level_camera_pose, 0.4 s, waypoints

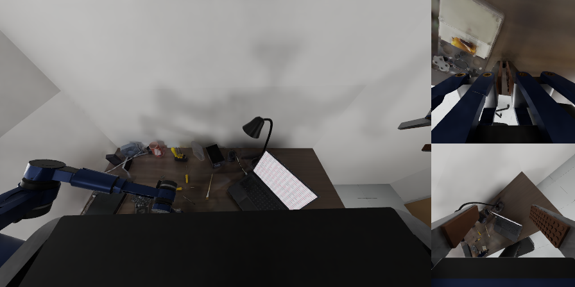R 511 297 241, -12 83 54, 72 45 -53, 75. L -210 835 116, -1 100 -1, 98 1 18, 6. Base. Camera 861, -3 78 62, 100 4 0
R628574310488583554572545447075 L447709279499600499598501518006 B500500500

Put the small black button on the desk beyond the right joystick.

L447705279500600499598501518002
